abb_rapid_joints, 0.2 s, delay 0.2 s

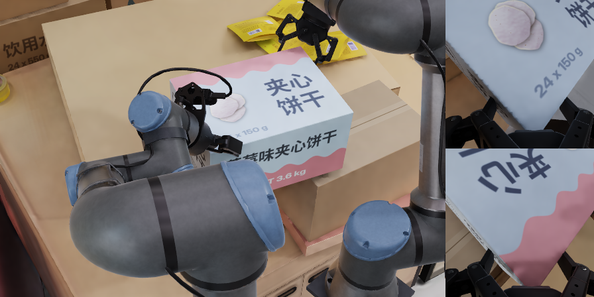R joints -120 -114 -86 -90 120 -158, 481 -556 274, 0 58 -81, 86 41 30, 88. L joints -117 -99 -118 -30 59 26, 380 -215 276, 6 -61 -79, -87 -42 25, 88. Camera -373 455 1311, 52 -47 -71, -67 -74 0
T_ROB_R: MoveAbsJ [-120.4,-114.0,-86.3,-90.2,120.4,-157.7], vmax, fine, tool0;
T_ROB_R: g_MoveTo 87.6;
T_ROB_L: MoveAbsJ [-116.6,-99.5,-118.4,-29.5,59.3,25.6], vmax, fine, tool0;
T_ROB_L: g_MoveTo 87.6;

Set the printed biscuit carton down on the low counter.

T_ROB_R: MoveAbsJ [-117.5,-112.6,-88.1,-88.9,121.9,-155.7], vmax, fine, tool0;
T_ROB_R: g_MoveTo 87.1;
T_ROB_L: MoveAbsJ [-113.6,-97.4,-120.0,-30.7,57.6,28.4], vmax, fine, tool0;
